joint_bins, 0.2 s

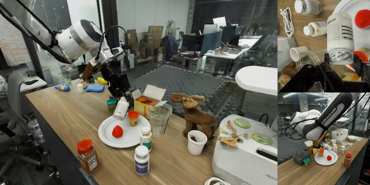R joints 17 34 0 -96 -41 109 39, 630 30 138, -3 -65 -76, 5 76 -65, 40. Camera 304 -346 423, 65 61 -45, 68 -74 -2

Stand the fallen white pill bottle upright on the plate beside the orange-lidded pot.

136 128 117 125 125 130 190 1
